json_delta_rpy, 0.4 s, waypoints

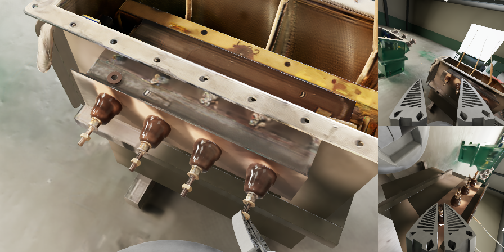R 426 -113 764, 78 29 -56, 26 65 71, 15. L 353 263 976, 93 0 -37, 13 -94 32, 119. Camera 246 -39 1433, 47 5 -88, 10 -100 0

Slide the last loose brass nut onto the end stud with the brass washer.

{"right": {"position": {"x": 0.1, "y": 0.0, "z": -0.1}, "grip": 0.27}}
